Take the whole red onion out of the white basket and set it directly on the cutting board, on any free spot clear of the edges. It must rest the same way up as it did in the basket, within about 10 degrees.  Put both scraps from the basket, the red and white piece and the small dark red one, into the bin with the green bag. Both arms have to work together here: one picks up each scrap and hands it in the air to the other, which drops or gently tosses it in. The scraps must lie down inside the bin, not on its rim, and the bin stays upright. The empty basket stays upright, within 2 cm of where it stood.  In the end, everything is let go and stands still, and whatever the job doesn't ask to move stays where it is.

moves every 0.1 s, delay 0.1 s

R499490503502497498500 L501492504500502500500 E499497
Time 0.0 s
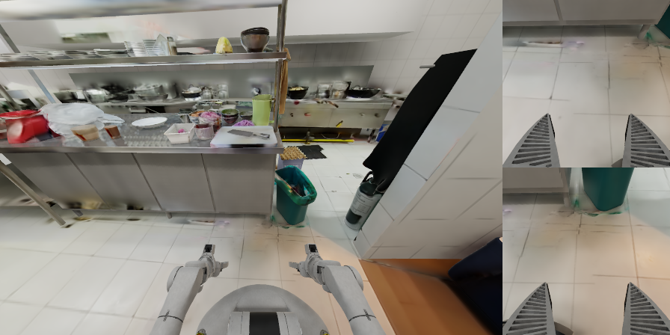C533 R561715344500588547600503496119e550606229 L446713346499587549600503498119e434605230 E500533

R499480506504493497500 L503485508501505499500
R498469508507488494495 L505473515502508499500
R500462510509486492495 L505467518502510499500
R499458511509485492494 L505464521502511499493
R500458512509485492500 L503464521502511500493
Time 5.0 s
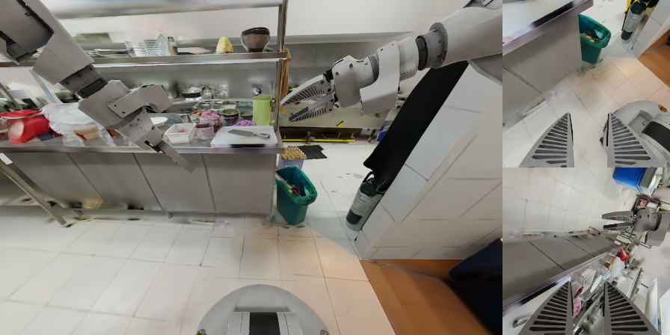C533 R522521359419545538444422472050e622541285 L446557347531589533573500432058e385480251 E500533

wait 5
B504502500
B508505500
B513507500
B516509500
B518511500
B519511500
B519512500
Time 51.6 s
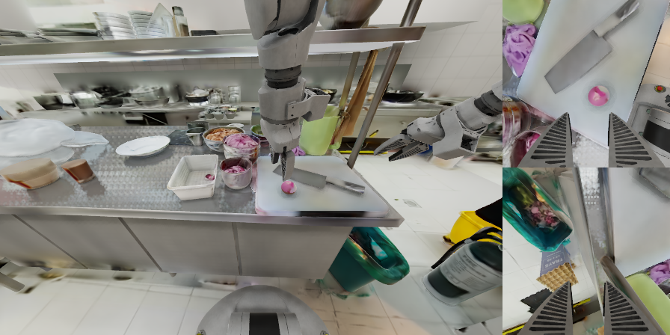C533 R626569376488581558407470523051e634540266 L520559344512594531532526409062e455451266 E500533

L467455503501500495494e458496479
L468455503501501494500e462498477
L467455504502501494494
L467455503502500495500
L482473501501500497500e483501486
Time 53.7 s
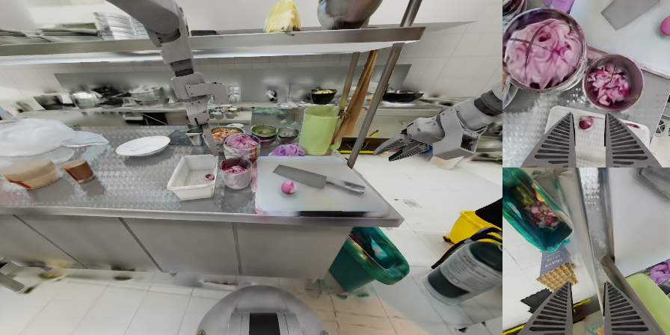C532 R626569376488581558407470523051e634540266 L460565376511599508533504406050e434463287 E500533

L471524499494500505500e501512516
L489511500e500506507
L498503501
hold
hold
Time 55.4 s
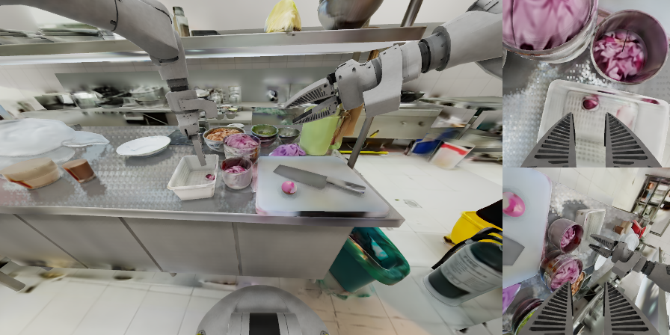C532 R527524361419546538443422472051e627542284 L453571376507600503532500405050e434468293 E500533

hold
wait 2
L501511500e498503503
L503536500e494510509
L506555496e491516514
L504548493e492514512
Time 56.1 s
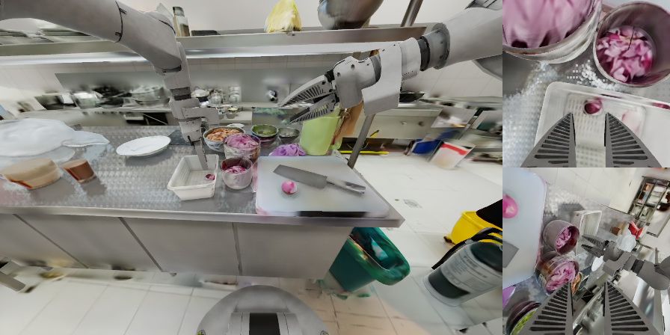C532 R526524360419545537444422472051e627542285 L454580377507600504532502405050e433469294 E500533

L502525494e496508506
L501507496
L500501498
hold
hold
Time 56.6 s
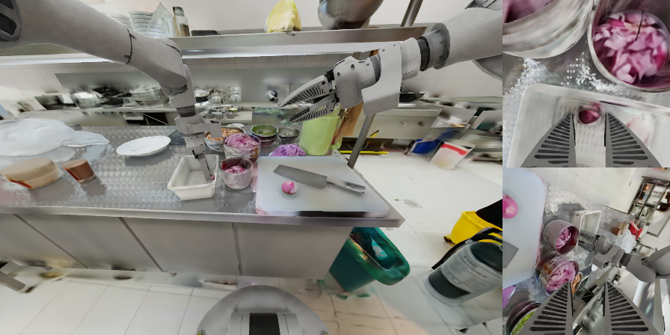C532 R526524360419545537444422472051e627542285 L454589375507600503532500405050e431473297 E500533

hold
L500502499
L500503500
L500503500
L500503499
L500503499
L500503499
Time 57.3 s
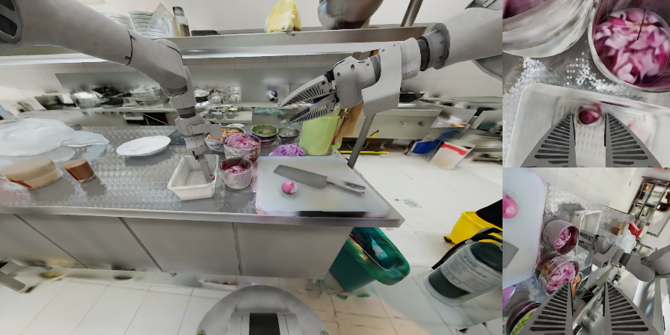C532 R526524360419545537444422472051e627542285 L454590375507600503532501405050e431473297 E500533

L500503500
L500504500
L500504500
L500500500
hold
L500499500
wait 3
L500499500500500500495
L500499500500500500495
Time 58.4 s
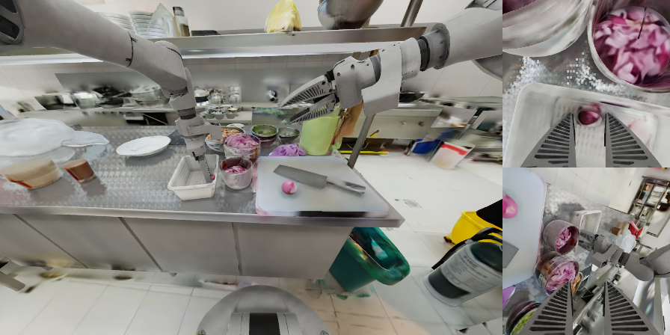C532 R526524360419545537444422472051e627542285 L454590375507600503532500405049e431473298 E500533

L500499500500500500494
L500499500500500500494
L500499500500500500494
L500500500500500500494
L499500500500500500494
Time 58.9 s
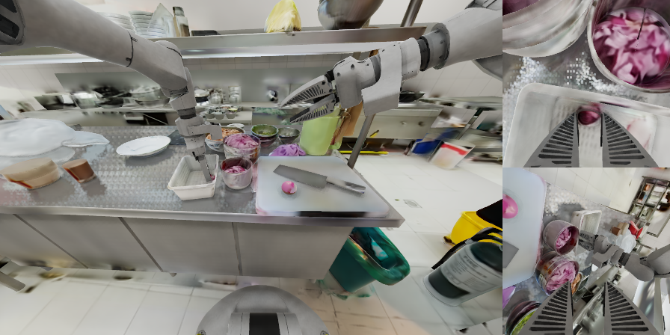C532 R526524360419545537444422472051e627542285 L454590375507600502532500405036e431473298 E500533

L499500500500500500494
L500500500500500500495
L500500500500500500495
L500491500500500500507
L499482500
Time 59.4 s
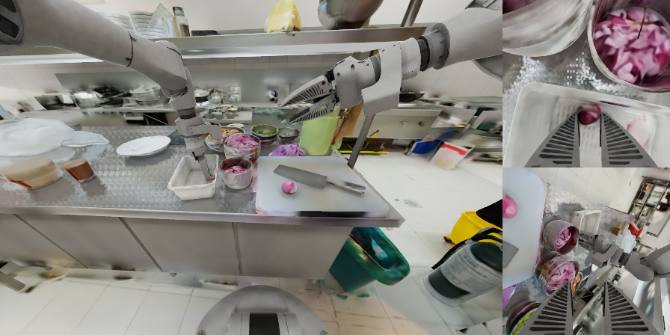C532 R526524360419545537444422472051e627542285 L454589375507600502533500405034e431473297 E500533

L497469501
L497460501
L504456499503500496500
L510457496504500492500
L516460491505501487500
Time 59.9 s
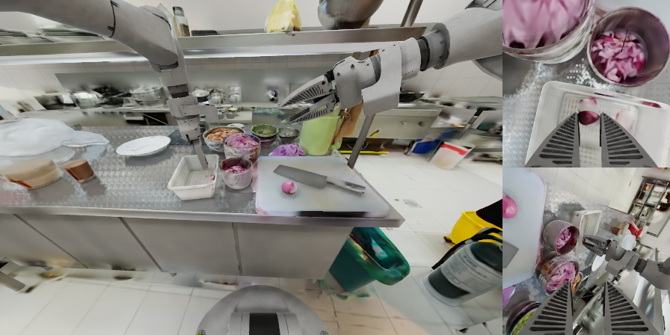C532 R526524360419545537444422472051e627542285 L455573374510599504533500406034e431468291 E500533

L520464489506501484500
L513479493504500490500e486493480
L504492498501500497500e501495492
L501497501
L502499501
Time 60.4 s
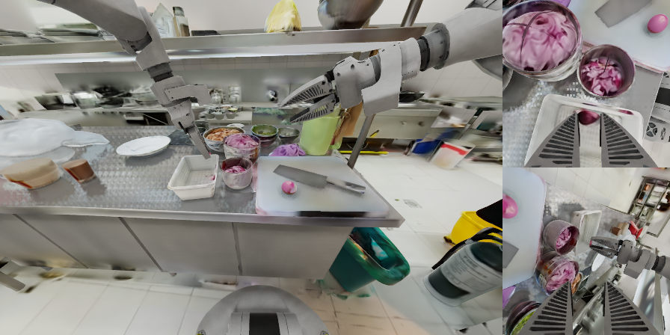C532 R526524360419545537444422472051e627542285 L460561371525596509533500406034e423464282 E500533

hold
L512496502503504499500e498499497
L542484507511514495500e493498491
L578466506519525489500e487497484
L604446497524531485500e483497480
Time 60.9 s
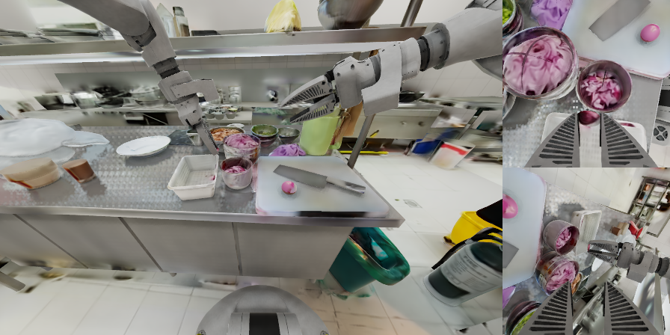C532 R526524360419545537444422472051e627542285 L472556373532594515519509402034e422463280 E500533

L610433483526531483500e482498478
L595436472523527484500e484499480
L561455475515518489500e489500487
L525480487505507495500e495500495
L505495496
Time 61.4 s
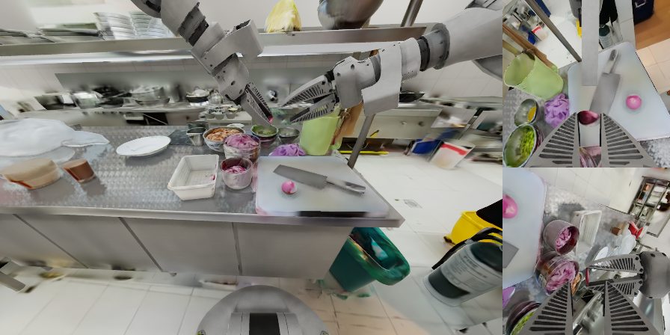C532 R526524360419545537444422472051e627543285 L516529365561575526484544412034e415462272 E500533

hold
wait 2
R495502502500500500495
R490505504500500500495
R488506505501500500494
R487506505501500500494
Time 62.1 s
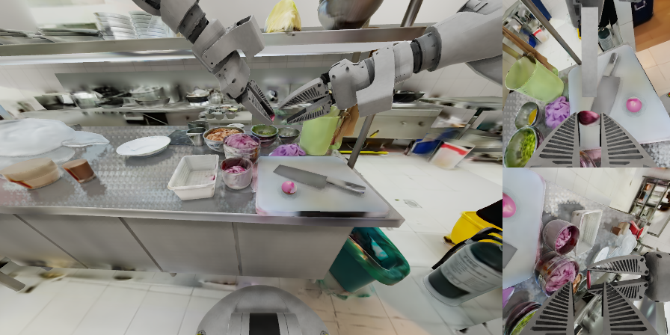C532 R524525361419545537444422472045e626543286 L516529365562574526484544411034e415462271 E500533

R492504503500500500494
R491504503499500500494
R489506505500500500494
R488507506500500500494
R487507505500499501494
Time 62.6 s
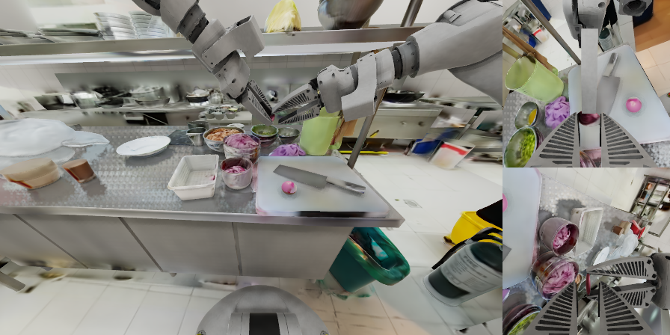C532 R519528363419545538443422472033e624545289 L516529364562574526484544411034e415462271 E500533

R492504503500500500494
R495503501500500500494
R497502502
R498501502500500500494
R499501501500500500494
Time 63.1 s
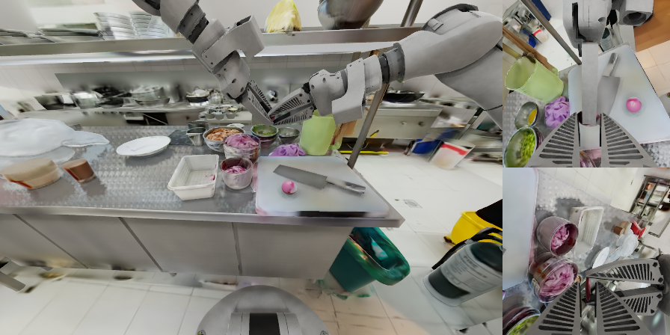C532 R515529364419545537444422472021e622547290 L516529364562574526484544411034e415462271 E500533

R500500501500500500494
R500500501500500500494
R500500501500500500495
R501501501500500500495
R501501500500500500495
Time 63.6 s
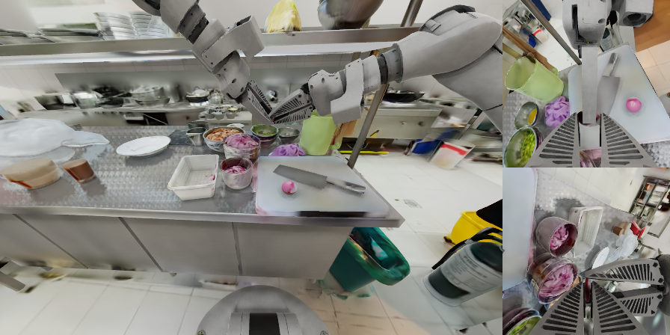C532 R515529365419545537444422472006e622547291 L516529364562574526484544411034e415462271 E500533

R500500500500500500495
R500500500500500500495
R500500500500500500495
R500500500500500500507 L500500500500500500517
L499499500500500500517
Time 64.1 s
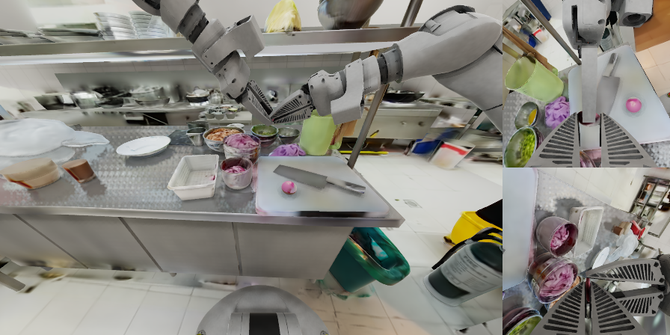C532 R515529365419545537444422472006e622547291 L516529364562574526484544411037e415462271 E500533

R502498499 L495495498500500500510
R504497498 L492490498
R504497498 L492490499
R514490494 L486483498501499500511
R523482490 L479475495501500500511
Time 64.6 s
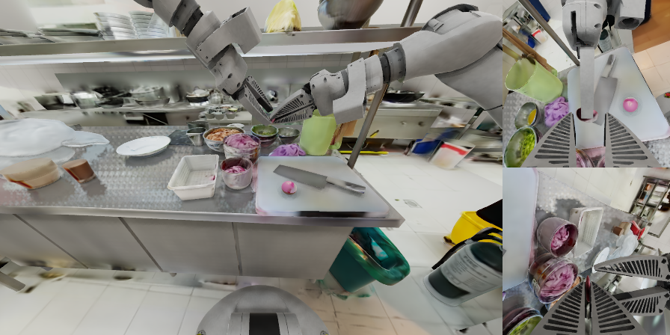C532 R517528364419545537444422472006e623546290 L513526362562575525484543411052e414462269 E500533

R530478489 L476470495502500500506
R531477488 L477469495
R520485494 L486480498
R508494499 L494491502
R501498500 L498498502
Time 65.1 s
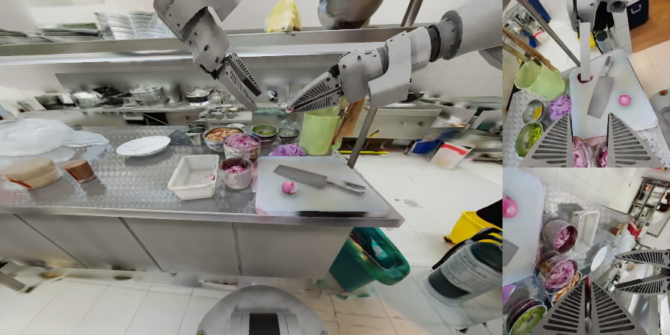C532 R528520359419545537444422472006e627541285 L505515359562574525483544412059e410463264 E500533

L498498502
L498498502
L498499502
L499499501
hold
hold
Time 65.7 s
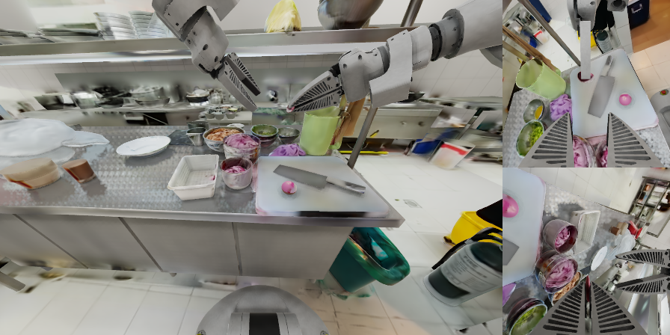C532 R528520359419545537444422472006e627541284 L504515359562574526484544412059e410463263 E500533

R518510512501504497500e503502495
R566539540501514489500e507505484
R630578563499526478500e513507472
R594558539498518485500e509505479
R617569523494520481500e509503477
R589550515496515485500e506501484
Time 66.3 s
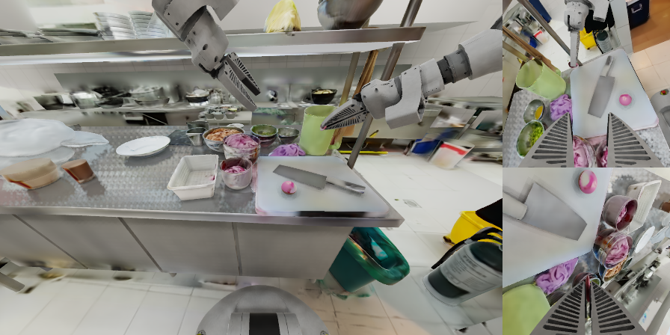C532 R575545379450564558419442493006e630542276 L504515359562574526484544412059e410463263 E500533

R619564501492518480500e507499479
R647568488489521474500e508496477
R595547485491514483500e505496485
R550521487495507491500e503498491
R526513492497503495500e501499496
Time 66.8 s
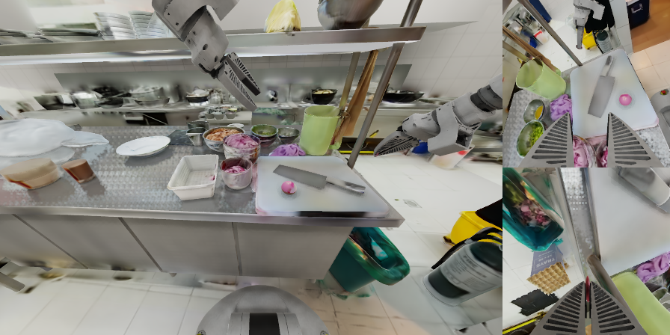C532 R623568376486580558407468521006e633541269 L504515359562574526484544412059e410463263 E500533

R512506496
R502502499
R502502500
R502501500
hold
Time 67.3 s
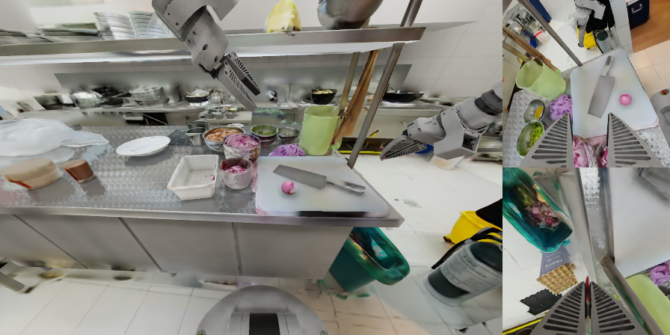C532 R626569375488581557407470522006e633541268 L504515359562574526484544412059e410463263 E500533

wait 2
R504505501499502501500e500502499
R513516505499507504500e499508499
R525530510498513507500e498515498
R536553509495518510500e497522496
R547560506496521511500e497526494
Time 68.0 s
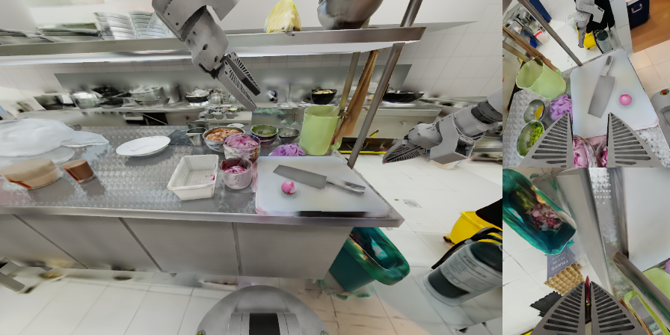C532 R637579379491582557415464538006e633546267 L504515359562574526484544412059e410463263 E500533

R555567498496522510500e497527490
R554569489495521508500e497526487
R547559485496518505500e497521487
R530540487497511503500e498514490
R511522492498505502500e499507496
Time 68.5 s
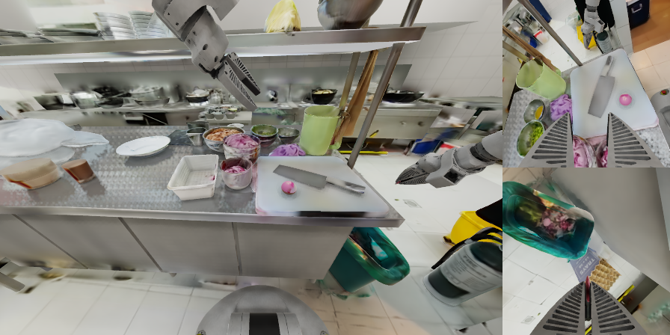C532 R660604376500583555434458563006e632555264 L504515359562574526484544412059e410463263 E500533

R502505498
hold
hold
hold
hold
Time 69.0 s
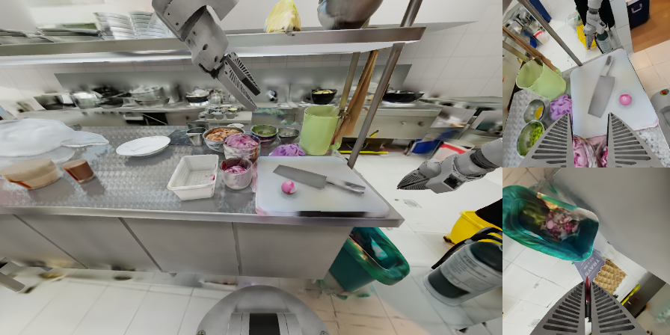C532 R662607375501584554437458565006e631556263 L504515359562574526484544412059e410463263 E500533

R499500501500500500533
R499500501500500500533
R500500500500500500519
hold
hold
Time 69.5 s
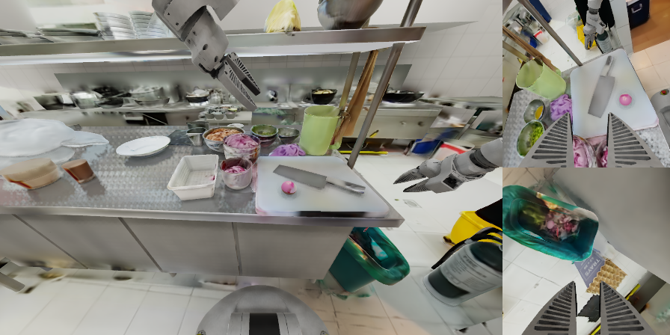C532 R662607375501584555437458565037e631557263 L504515359562574526484544412059e410463263 E500533

hold
hold
R493492500500497499500
R486485500501494498500
R477475500501490496500
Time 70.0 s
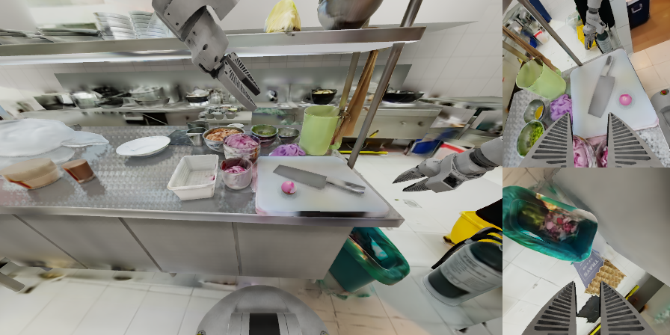C532 R660605375500584555435458563037e632556263 L504515359562574526484544412059e410463263 E500533

R471471499501488495500e502493501
R471467499501488494500e502490502
R469466501502487495500
R470465501502487494500
R470464501502488494500
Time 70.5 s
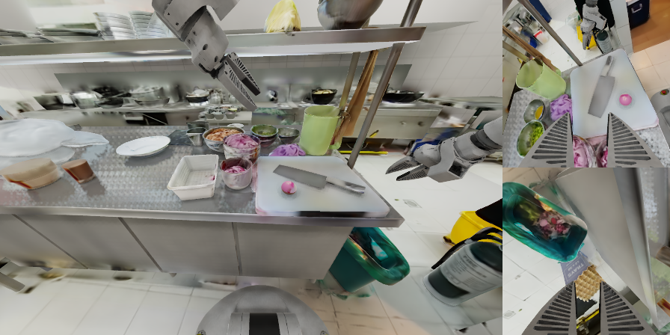C532 R643589375494583556419463545037e633550263 L504515359562574526484544412059e410463263 E500533

R471463501502488494500
R471462501503487495500
R471456503504487495500e501482511
R471455503504488494500
R483461506505493496500
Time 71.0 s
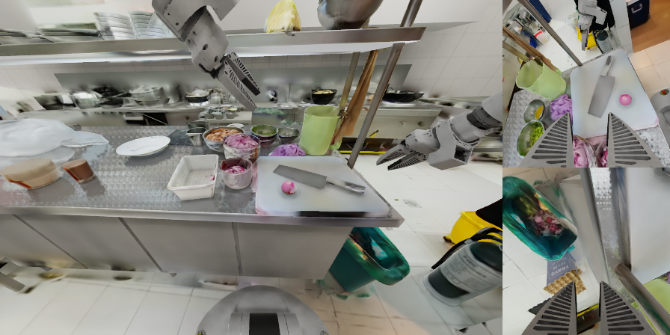C532 R629577374489583554409470528037e634542265 L504515359562574526484544412059e410463263 E500533

R495479505504497499500
R499496501
hold
hold
hold
